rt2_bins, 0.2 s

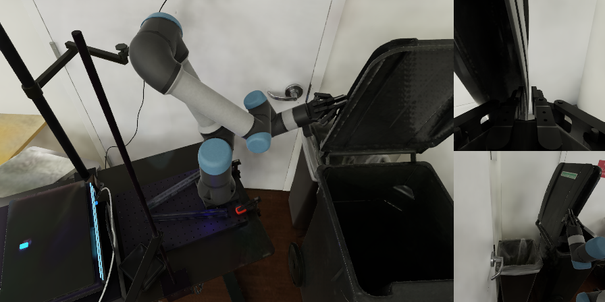R 420 -67 401, 75 -39 54, 32 92 22, 12. Camera -208 -623 1014, 25 61 -75, 93 -38 0

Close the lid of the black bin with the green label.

0 125 119 127 134 126 128 220
